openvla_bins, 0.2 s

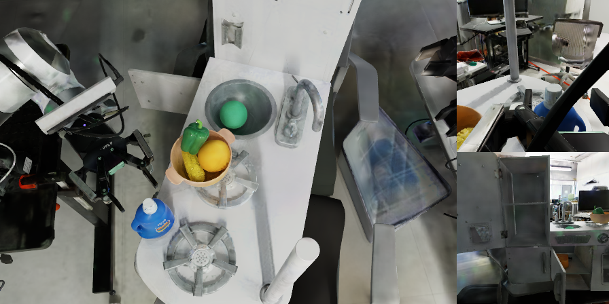R -155 75 687, 64 74 -19, -76 58 -30, 62. Camera 1038, 0 -46 -89

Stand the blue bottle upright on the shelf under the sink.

131 131 127 128 128 128 188
